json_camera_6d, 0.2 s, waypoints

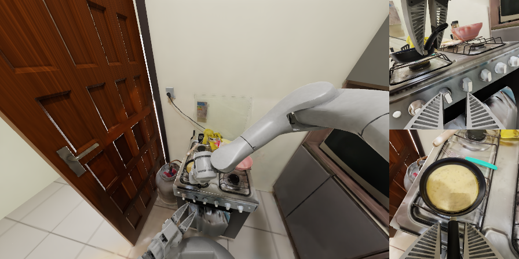R 16 293 660, -5 52 85, 99 -6 10, 40. L -20 431 610, 59 -22 77, 74 52 -42, 38. Base. Camera 665, 0 -85 -53
{"right": {"position": [0.016, 0.293, 0.660], "rotation": [-0.099, -0.852, 0.514, 0.994, -0.058, 0.095], "gripper": 0.040}, "left": {"position": [-0.020, 0.431, 0.610], "rotation": [0.304, -0.828, -0.472, 0.745, 0.515, -0.425], "gripper": 0.038}, "base": [0.000, 0.000, 0.000]}

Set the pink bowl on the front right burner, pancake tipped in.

{"right": {"position": [0.020, 0.291, 0.649], "rotation": [-0.091, -0.846, 0.525, 0.995, -0.052, 0.087], "gripper": 0.042}, "left": {"position": [-0.020, 0.431, 0.610], "rotation": [0.304, -0.828, -0.471, 0.744, 0.515, -0.425], "gripper": 0.040}, "base": [0.000, 0.000, 0.000]}
